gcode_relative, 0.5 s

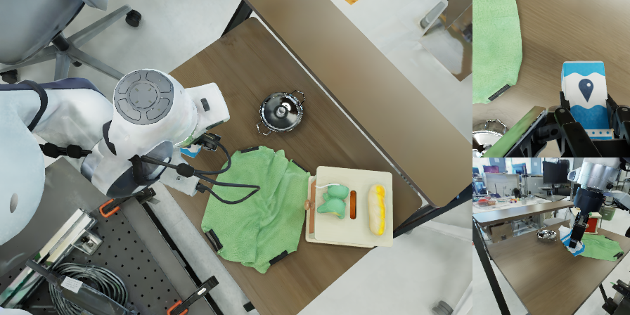R 510 153 101, 14 12 -98, -54 84 3, 37. Camera 454 -92 832, 14 21 -97, 82 -57 0

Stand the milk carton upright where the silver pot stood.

G91 G1 X-2.0 Y53.3 Z0.3 A9.8 B-10.9 C21.7 S0.1
